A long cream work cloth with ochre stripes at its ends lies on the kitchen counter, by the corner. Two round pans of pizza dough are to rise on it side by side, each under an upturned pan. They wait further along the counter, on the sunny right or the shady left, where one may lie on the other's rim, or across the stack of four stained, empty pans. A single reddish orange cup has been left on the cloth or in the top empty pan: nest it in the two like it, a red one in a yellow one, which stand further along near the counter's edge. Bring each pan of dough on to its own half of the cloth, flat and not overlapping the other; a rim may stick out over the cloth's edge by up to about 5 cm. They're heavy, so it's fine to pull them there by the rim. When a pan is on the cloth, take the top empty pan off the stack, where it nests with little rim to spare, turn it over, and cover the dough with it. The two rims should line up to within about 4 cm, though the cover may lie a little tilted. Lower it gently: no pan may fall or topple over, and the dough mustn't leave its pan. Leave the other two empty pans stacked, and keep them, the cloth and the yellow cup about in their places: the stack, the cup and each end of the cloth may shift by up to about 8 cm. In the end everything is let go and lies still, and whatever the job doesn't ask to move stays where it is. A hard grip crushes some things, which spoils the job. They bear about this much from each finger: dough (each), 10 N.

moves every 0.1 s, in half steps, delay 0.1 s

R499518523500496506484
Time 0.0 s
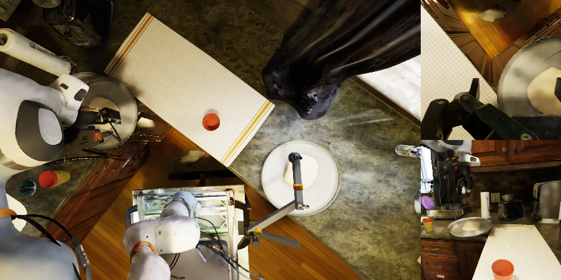C594 R403650261504599489404501473082e442577157

R497536549498492514484
R495554569498490521486
R497548559496492520500
R497552564495490522484
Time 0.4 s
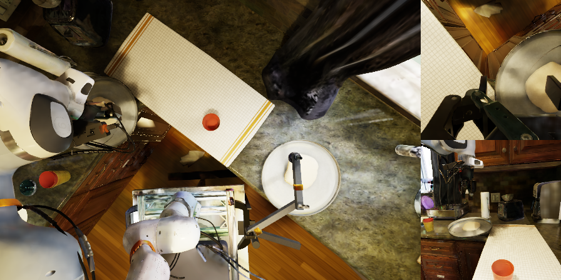C594 R402654267499599489405496471065e442576161

R493550569497490523484
R492550577498488525487
R493538564498490521500
R494540567495490522484
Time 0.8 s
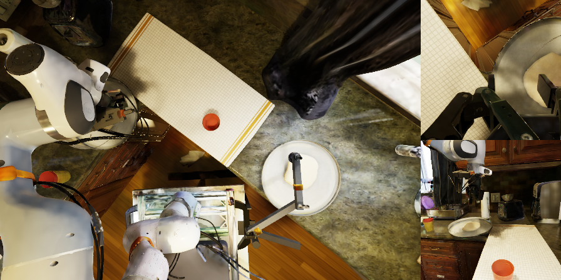C594 R402663275489599488407486467050e442576170

R492544570494490524484
R493550579495488528486
R494538565495490522495
R496544566494490524500
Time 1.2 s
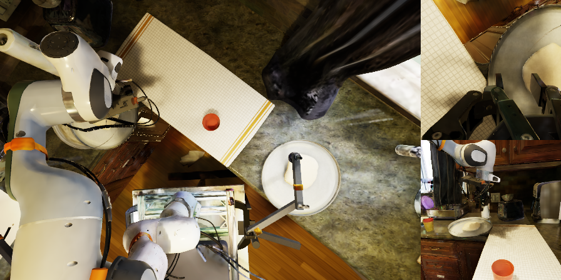C594 R402671283480597484411475463034e442577180

R495548569494490526500
R494554571494488530500
R498564577491488531500
R500570578490488535500
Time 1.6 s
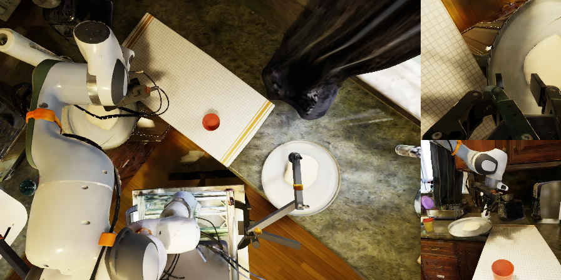C594 R401679291469593480416463460034e442579192

R500568574489488532500
R500568572486488533500
R500564567486488533500
R498556562486488533500
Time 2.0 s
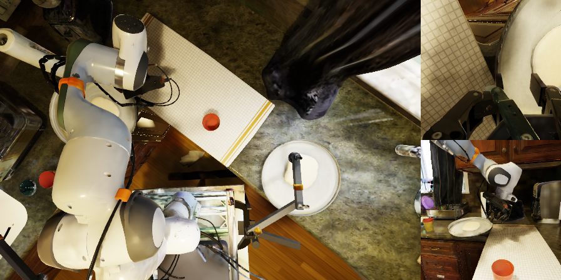C594 R402690300457586473424449459034e443586207

R499540549489490526500
R492532536492492518500
R484526522495494513500
R478520510495494511500
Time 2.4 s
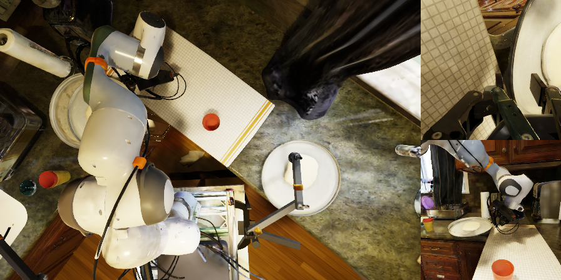C594 R403699306449580467432439459034e444593219

R478514506496496509500
R481512505496496509500
R485508505498496510500
R487508505499496508500
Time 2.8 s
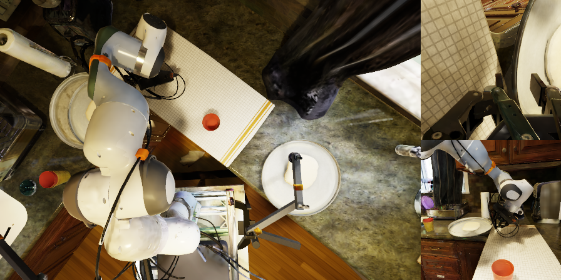C594 R400703306447578465434437459034e444596222

R487508505499498508500
R487510505499498508500
R489506506500498506500
R492502508500498506500
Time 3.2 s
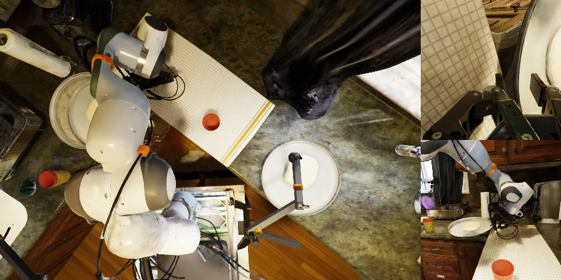C594 R399705305446576464435435459034e444597224

R494496510
R494494510
R494492508
R495492507
